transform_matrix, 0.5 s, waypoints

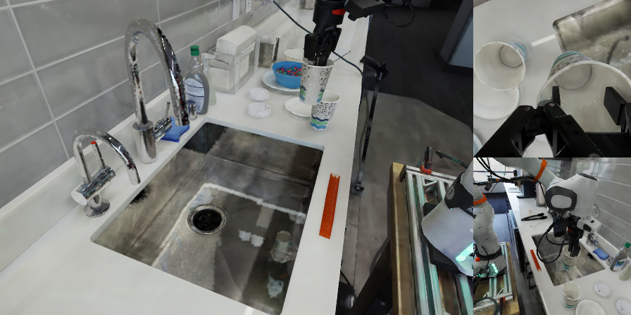R 386 -252 412, 0 0 -100, 36 93 0, 51. Camera 307 547 693, 27 -74 -61, -93 -38 4
matrix: -0.934 0.357 0.000 0.386 0.357 0.934 0.003 -0.252 0.001 0.003 -1.000 0.412; gripper: 0.051

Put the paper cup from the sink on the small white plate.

matrix: -0.934 0.357 0.000 0.389 0.357 0.934 -0.001 -0.254 0.000 -0.001 -1.000 0.413
